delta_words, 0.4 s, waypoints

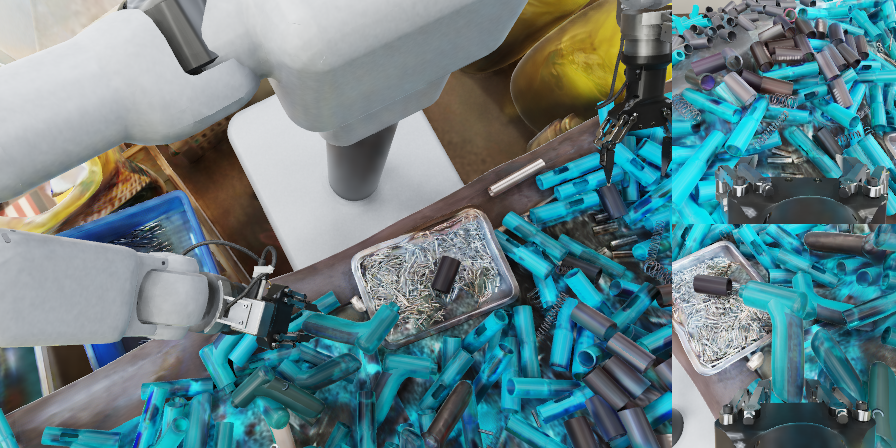R -32 875 -16, 56 82 -12, -21 0 -98, 35. L 465 819 210, 14 56 -81, -98 -3 -19, 88. Camera 973, 0 99 16, 100 0 0

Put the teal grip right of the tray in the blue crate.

R left 141 up 1 away 31 tipnear 4 ccw 9 tipleft 5 close 35
